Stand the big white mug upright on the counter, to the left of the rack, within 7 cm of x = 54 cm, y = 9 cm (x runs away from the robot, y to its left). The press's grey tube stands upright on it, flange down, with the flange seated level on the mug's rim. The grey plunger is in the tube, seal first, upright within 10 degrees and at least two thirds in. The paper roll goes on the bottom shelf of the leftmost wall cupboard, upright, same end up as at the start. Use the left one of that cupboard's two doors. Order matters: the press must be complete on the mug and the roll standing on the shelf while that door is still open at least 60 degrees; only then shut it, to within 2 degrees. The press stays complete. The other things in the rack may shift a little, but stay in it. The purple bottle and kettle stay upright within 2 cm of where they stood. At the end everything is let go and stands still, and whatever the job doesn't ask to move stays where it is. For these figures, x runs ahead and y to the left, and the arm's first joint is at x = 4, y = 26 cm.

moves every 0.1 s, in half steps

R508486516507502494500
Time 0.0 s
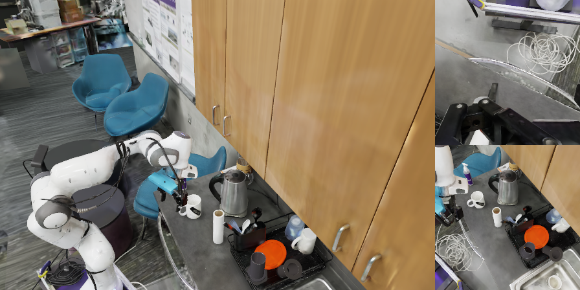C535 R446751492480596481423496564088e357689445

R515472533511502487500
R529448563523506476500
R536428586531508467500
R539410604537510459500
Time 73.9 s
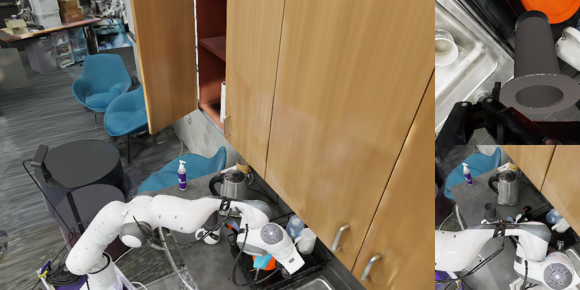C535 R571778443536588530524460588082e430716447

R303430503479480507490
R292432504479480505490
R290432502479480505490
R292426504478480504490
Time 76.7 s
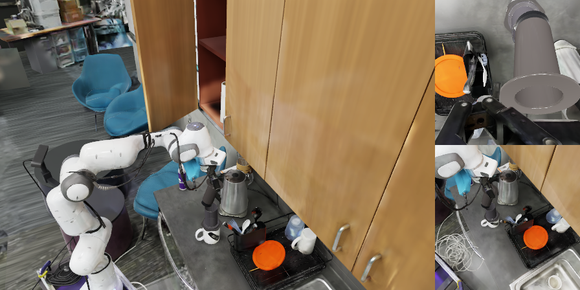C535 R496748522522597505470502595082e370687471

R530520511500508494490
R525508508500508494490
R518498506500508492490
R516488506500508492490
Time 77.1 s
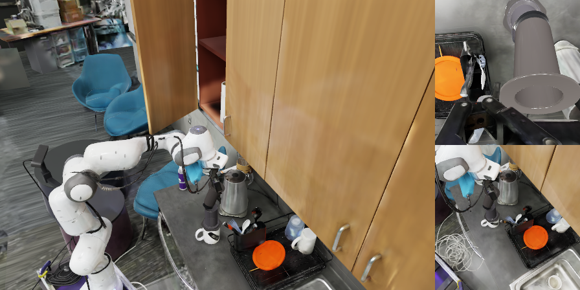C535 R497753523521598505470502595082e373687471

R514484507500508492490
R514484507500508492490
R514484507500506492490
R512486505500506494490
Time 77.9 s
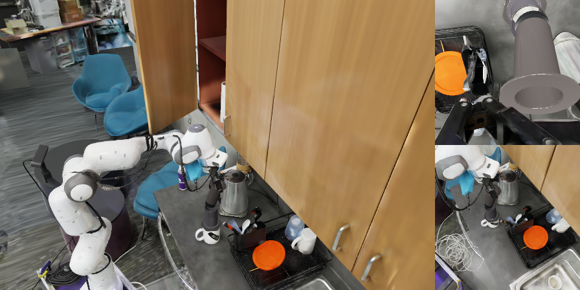C535 R499751524525597504473503596082e373687471

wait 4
R498506500499498502490
R496512499
R496518499497498503490
R495524497495498503490
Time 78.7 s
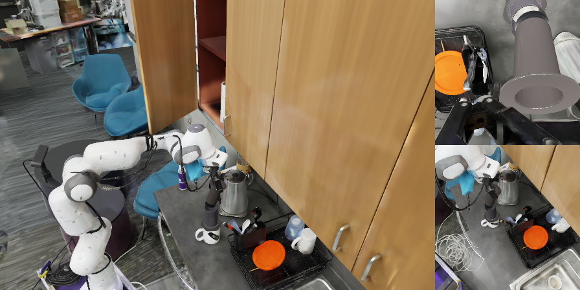C535 R499751524525597504473503596082e373687471

R496526499495498503490
R498528499
R502526501
R507524502
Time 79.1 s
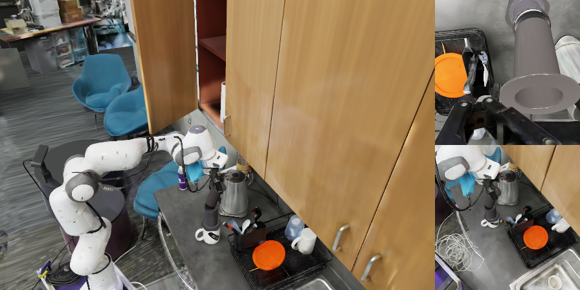C535 R499754523524597502472504596082e374687471

R502520501502500491490
R497516503504500483490
R487512499505500478490
R473506492504502476490
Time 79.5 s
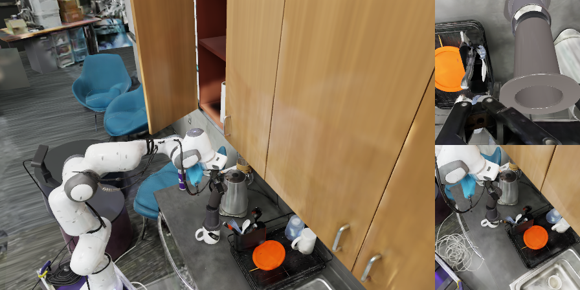C535 R501755525529596504472504596082e373687471

R468502490505502478490
R465502486507502478490
R465504486507502480490
R469506485508502482490
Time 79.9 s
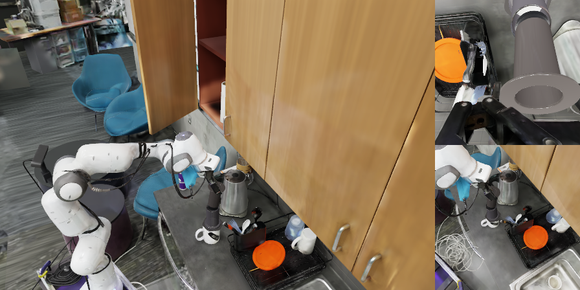C535 R498755524540591506473506596082e363688471

R469510485506502484490
R470512487506502484490
R472512489507500486490
R472514489505500486490
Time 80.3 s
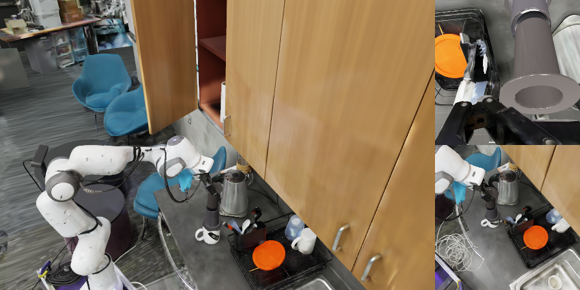C535 R496756524547588508473506596082e357688471

R474516488505500488490
R478516487503500489490
R481518490504500493490
R485520491
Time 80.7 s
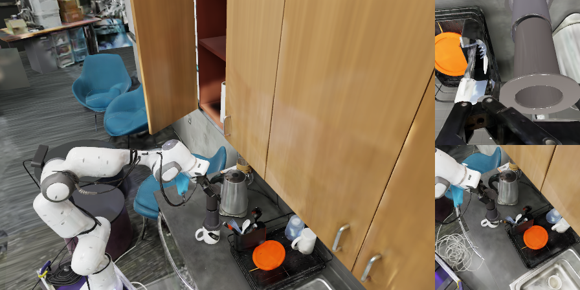C535 R494758523551586509473506596082e353689471

R488518493
R490520494
R490522494
R491520496
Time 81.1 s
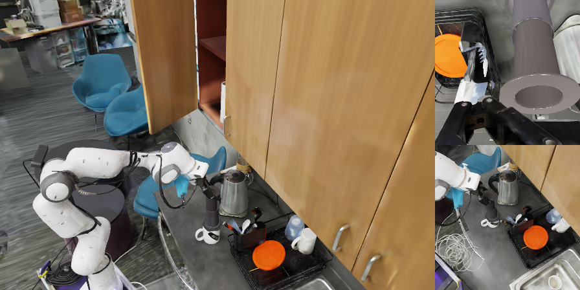C535 R494760523551585509474506596082e353689471

R491522496
R493524498
R493522498
R494524500
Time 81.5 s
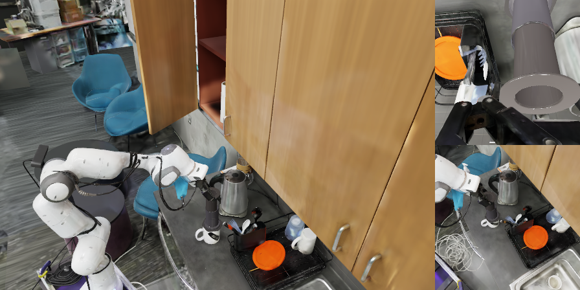C535 R493762522551585509473506596082e353689471

R494526500
R494526501
R494528501
R497528503
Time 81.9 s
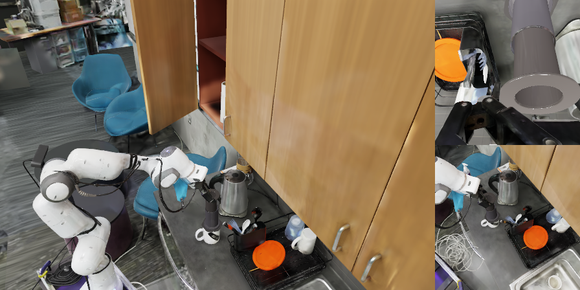C535 R493764522552585509473506596082e353689471

R497528503
R499528504
R499530504
R499528502
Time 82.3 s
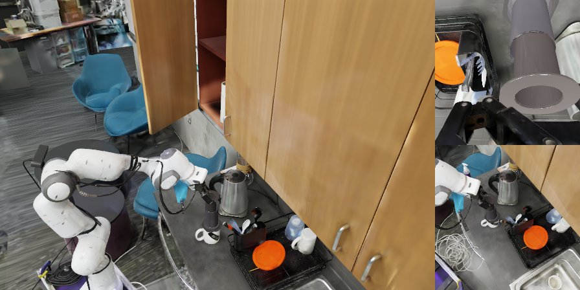C535 R492767522551585509473506596082e353689471

R499528502
R500528500
R500526500
R500526500
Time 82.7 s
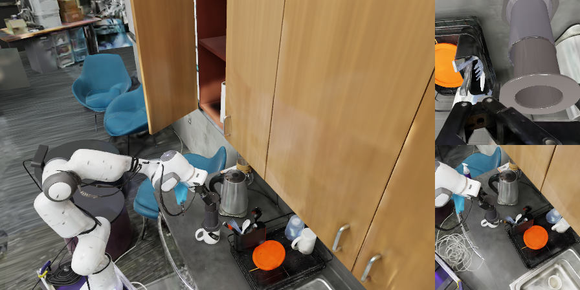C535 R492770522551585510473505596082e354689471

R500528500
R500526500
R502528500
R501528498
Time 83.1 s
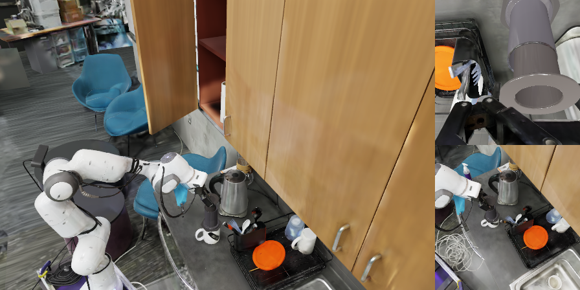C535 R492772523551585510473505596082e355688471

R503526497
R503526495
R503528495
R503526495
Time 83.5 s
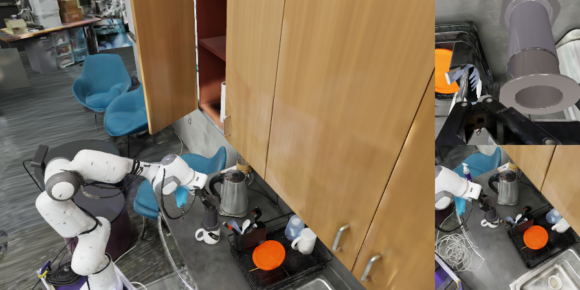C535 R492775523551585511473504596082e356688471

R503526495
R502526493
R504526493
R504526493
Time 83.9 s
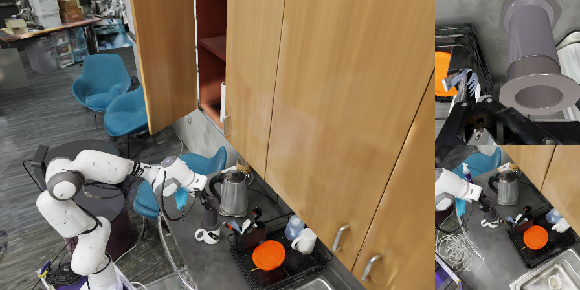C535 R491777523551585511473504596082e357688472

R504528493
R504526493
R504526493
R504526493
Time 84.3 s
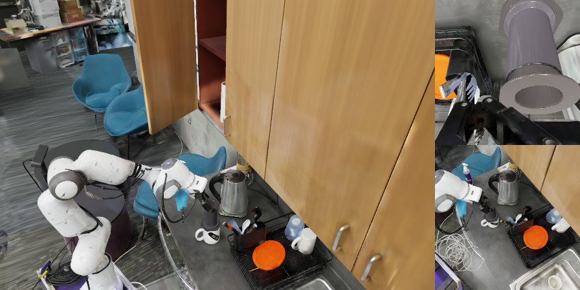C535 R492780523551585511473504596082e359688472

R504524493
R502520493
R502514493
R502510493
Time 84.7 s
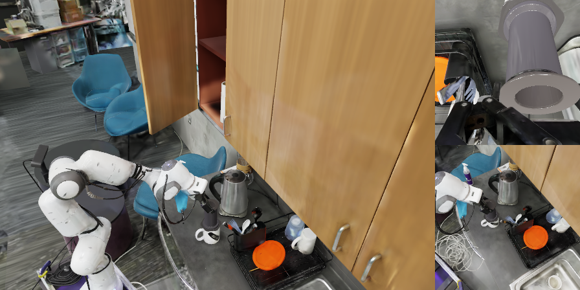C535 R491782523551586511473504596082e360688472

R504508493
R504508493
R502508493
R501506496
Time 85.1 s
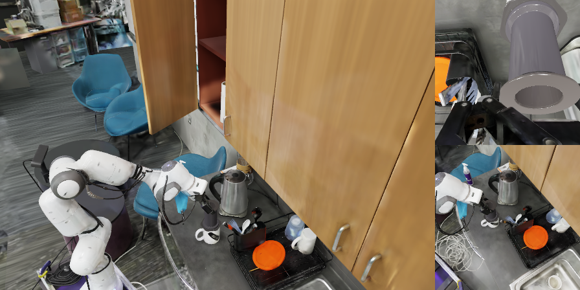C535 R492783522551585510473505596082e360688473

hold
hold
hold
hold
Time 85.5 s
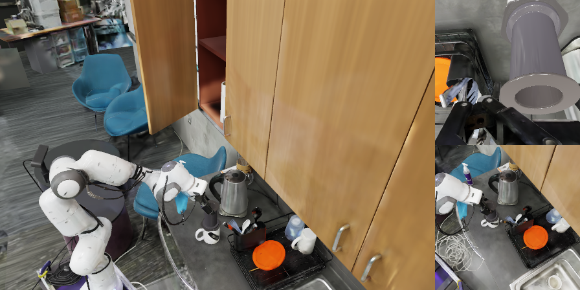C535 R492783522552585510474505596082e360688473

R500498502500500500514
R500498502500500500506
R500498502500500500506
hold
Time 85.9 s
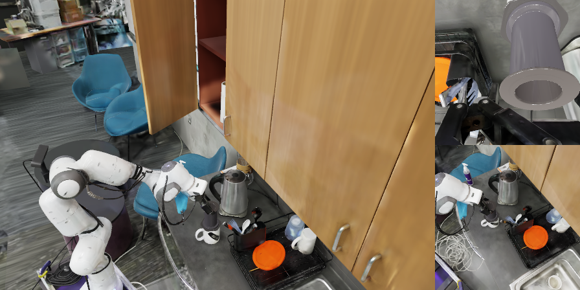C535 R492783522552585510474505596088e360688473

hold
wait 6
R495480497
R489462497
R482432494
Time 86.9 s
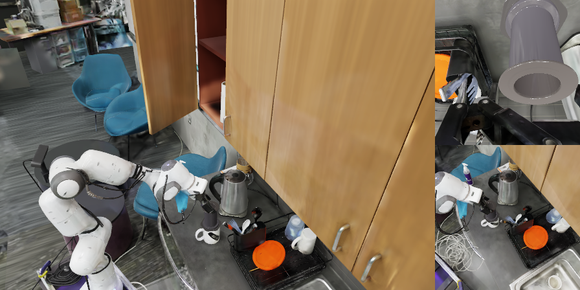C535 R493781523553584510474505596088e358688473

R473410492
R452384500500500502500
R432368507500498500500
R393380525501498496500
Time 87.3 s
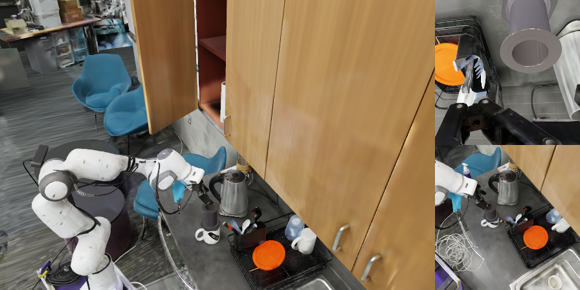C535 R489765524554584509476505597088e348690471

R359396538502498491500
R336416546503500489491
R326430547505502488491
R323438541505504488489e343592443
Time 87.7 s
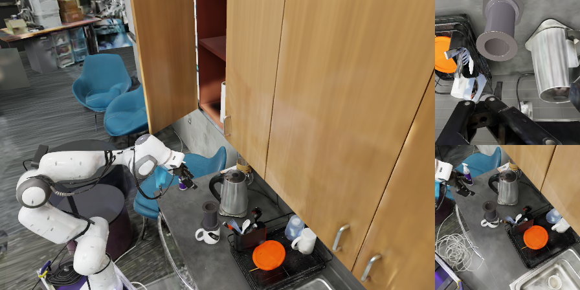C535 R469750533559580510475506597079e328698467

R326440538507504486500
R332438539507504486493
R337436540507506486500
R342432545509506485491
